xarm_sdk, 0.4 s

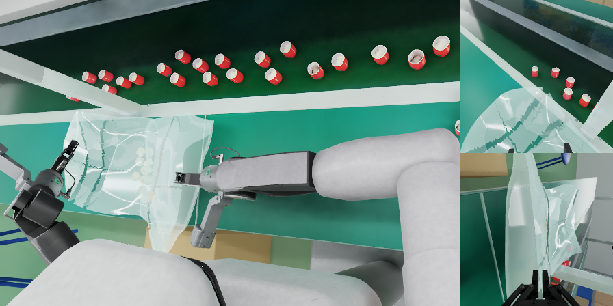R 224 374 92, 4 89 -46, 7 45 89, 4. L 263 667 205, 51 57 -64, 75 -67 0, 70. Camera 155 -208 866, 15 50 -85, 9 -87 -49
right.set_servo_cartesian([223.8, 374.1, 91.5, 117.2, -2.6, 176.3])
right.set_gripper_position(48)
left.set_servo_cartesian([262.5, 666.5, 204.8, -180.0, -50.1, 48.2])
left.set_gripper_position(850)

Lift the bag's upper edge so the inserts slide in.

right.set_servo_cartesian([224.0, 376.1, 45.8, 108.6, -2.3, 176.3])
right.set_gripper_position(0)
